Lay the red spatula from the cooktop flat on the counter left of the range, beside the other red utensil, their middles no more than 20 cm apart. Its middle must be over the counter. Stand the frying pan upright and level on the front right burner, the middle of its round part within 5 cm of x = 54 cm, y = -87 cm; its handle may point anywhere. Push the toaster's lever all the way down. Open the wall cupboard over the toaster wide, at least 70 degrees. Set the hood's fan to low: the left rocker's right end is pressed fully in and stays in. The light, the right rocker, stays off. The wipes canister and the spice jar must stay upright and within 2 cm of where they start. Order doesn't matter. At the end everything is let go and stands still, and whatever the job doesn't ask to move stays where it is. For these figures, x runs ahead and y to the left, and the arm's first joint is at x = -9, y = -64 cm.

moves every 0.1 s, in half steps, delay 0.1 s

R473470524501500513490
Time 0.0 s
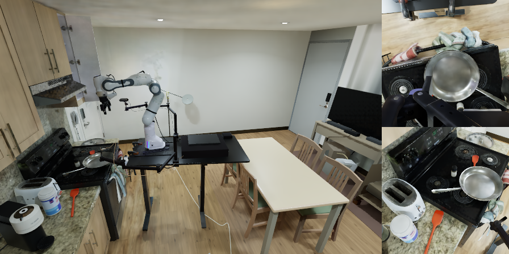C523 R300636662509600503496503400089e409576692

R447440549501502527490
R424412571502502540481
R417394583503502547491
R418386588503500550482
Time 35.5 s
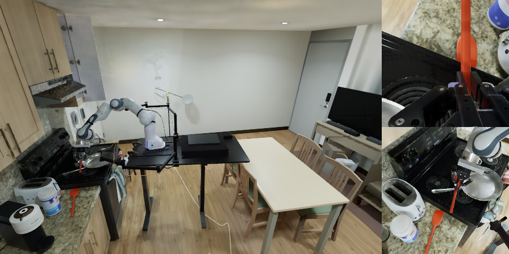C523 R239746606513578439415477452014e312624693

R510484427
R511486420496498499490
R513486415496496499490
R514488405494496497490
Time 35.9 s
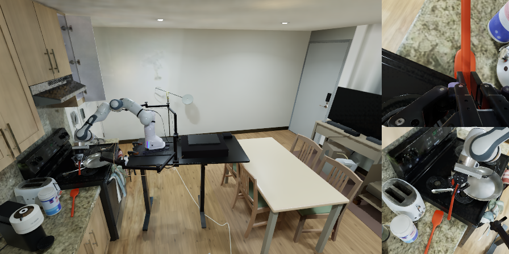C523 R242744596516578439417477449014e312624688

R508490420496498496490
R509492414496498496490
R510492410496496496490
R513492401494494494490
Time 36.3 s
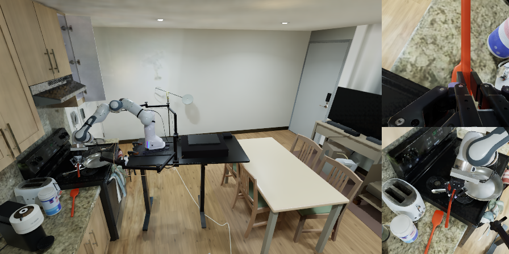C523 R246743585519577439419477446014e312626682

R507494421496498496490
R509498417494498497490
R511502414496498499490
R517504403496496496490
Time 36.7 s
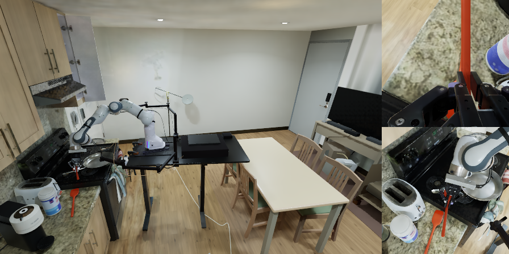C523 R249742574522576438421477444014e312629677

R511504422
R515520424
R517536428
R524550424
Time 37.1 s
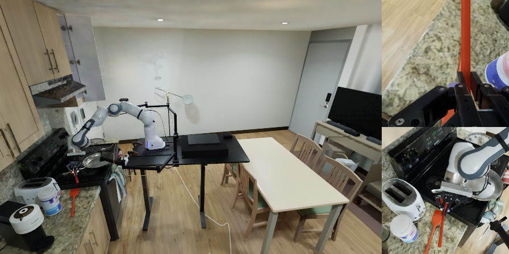C523 R254743563526574438422478442014e312633671

R512542441
R511556448500506503490
R511568459501508504490
R516580462501510504490
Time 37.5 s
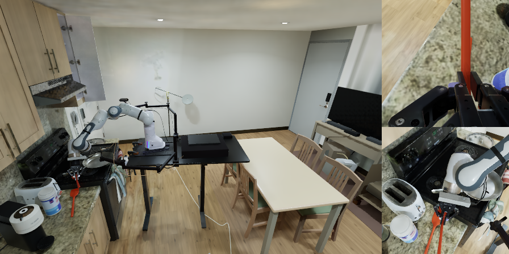C523 R259750556527574438422479442014e312638667

R509566469501508504490
R512570469501510504490
R512572469503510506490e505550468
R515582469503510506490e506554466
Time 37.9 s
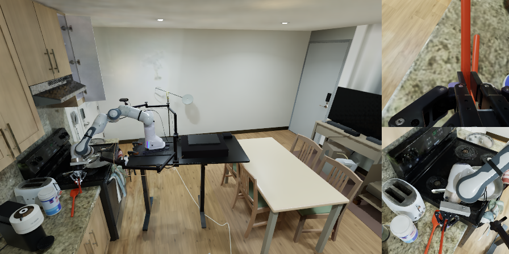C523 R264761554525574438420479443014e312644664

R510564470501510504490
R513566468500510506490
R513570468499512504490
R518578466499512504490
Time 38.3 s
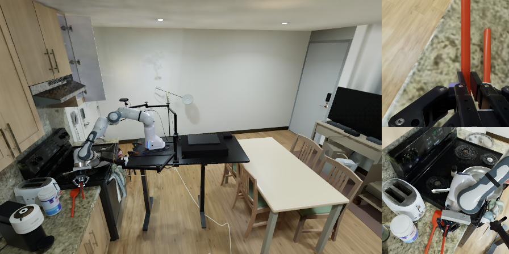C523 R268771552523576439419480445014e312650660

R510564470499510504490
R500554475499508504490
R490544479497508506490
R485540481496506504490
